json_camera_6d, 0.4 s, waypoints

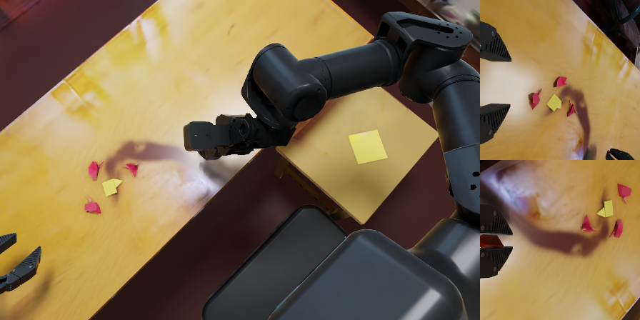R -83 -34 863, -49 11 86, -9 -99 8, 16. L -446 179 770, 32 -45 83, 90 43 -10, 56. Camera 904, 0 -23 -97
{"right": {"position": [-0.083, -0.034, 0.863], "rotation": [-0.864, 0.040, -0.501, -0.090, -0.993, 0.077], "gripper": 0.016}, "left": {"position": [-0.446, 0.179, 0.770], "rotation": [0.311, -0.779, -0.544, 0.896, 0.431, -0.105], "gripper": 0.056}}

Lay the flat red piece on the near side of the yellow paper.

{"right": {"position": [-0.218, 0.047, 0.845], "rotation": [-0.794, 0.085, -0.601, -0.217, -0.965, 0.149], "gripper": 0.001}, "left": {"position": [-0.446, 0.179, 0.770], "rotation": [0.311, -0.779, -0.544, 0.897, 0.430, -0.104], "gripper": 0.057}}
